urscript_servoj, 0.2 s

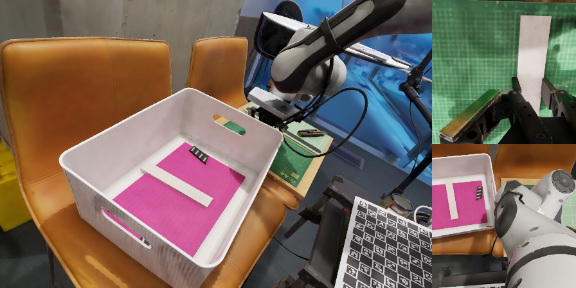R joints -4 48 -15 -102 22 149 54, 609 -200 38, 1 2 -100, 100 4 1, 30. Camera 455 442 440, 33 -73 -60, -77 -57 27
servoj([-0.0702, 0.8462, -0.2606, -1.7788, 0.3816, 2.5947, 0.9491])
rq_move(164)

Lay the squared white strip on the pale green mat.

servoj([-0.0659, 0.8174, -0.2702, -1.7966, 0.3683, 2.5726, 0.9384])
rq_move(255)
